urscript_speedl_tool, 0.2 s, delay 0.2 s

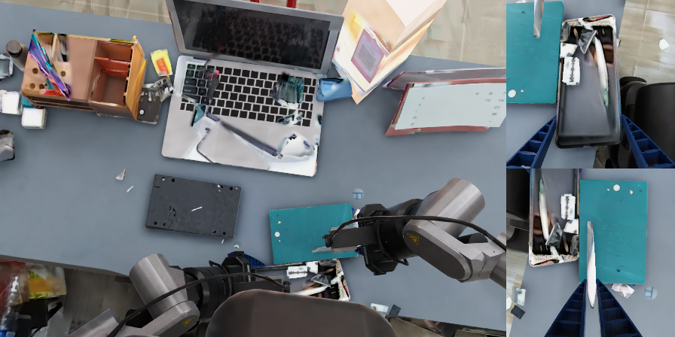R 199 1102 100, -30 95 -5, -14 1 99, 12. L 18 1145 18, 58 81 7, 11 1 -99, 81. Camera 1163, 0 98 22, 100 0 0

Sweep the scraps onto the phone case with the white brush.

speedl(in_tool([0.000, -0.011, 0.057, 0.00, 0.00, 0.00]), a=5) # right
rq_move(231) # right
speedl(in_tool([0.003, -0.003, 0.001, 0.01, 0.01, 0.00]), a=5) # left
rq_move(153) # left
